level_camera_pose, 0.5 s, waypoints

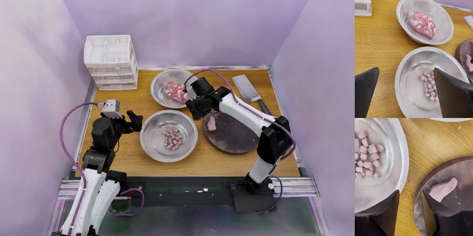R 96 817 484, -31 89 35, 76 1 65, 34. L -195 717 417, 24 25 94, 94 -30 -16, 86. Camera 965, 0 87 50, 100 0 0
R524704371469589535576501565034 L451679354524525594594470484086

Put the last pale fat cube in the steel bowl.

R576709376480591537589501545034
